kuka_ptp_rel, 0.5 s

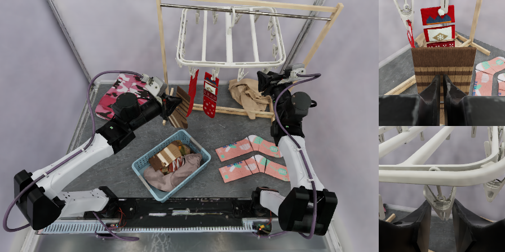R joints -8 62 51 31 -20 7, 385 -289 407, 92 24 31, 25 -97 -1, 25. L joints -40 65 58 11 10 0, 288 22 365, 63 -77 5, -77 -63 1, 2. Camera -193 1 891, 57 -2 -82, -1 -100 2

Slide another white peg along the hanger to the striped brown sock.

R: PTP_REL {A1 -10.27, A2 13.14, A3 5.91, A4 17.50, A5 -22.19, A6 16.45}
R: GRIP(24.3)
L: GRIP(0.4)
